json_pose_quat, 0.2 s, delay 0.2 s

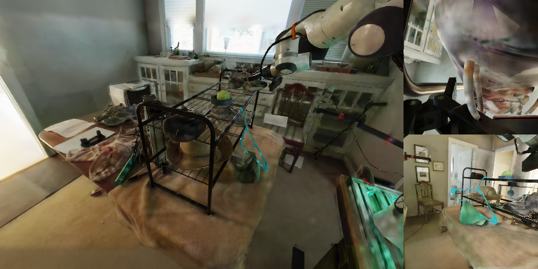R 695 -509 385, 89 -25 -37, 19 96 -19, 89. Camera 403 548 591, 43 -74 -52, -85 -52 2
{"arm": {"position": [0.695, -0.509, 0.385], "rotation": [0.545, 0.026, 0.828, -0.132], "gripper": 0.089}}

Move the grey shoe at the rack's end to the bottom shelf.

{"arm": {"position": [0.694, -0.509, 0.385], "rotation": [0.542, 0.024, 0.829, -0.134], "gripper": 0.045}}
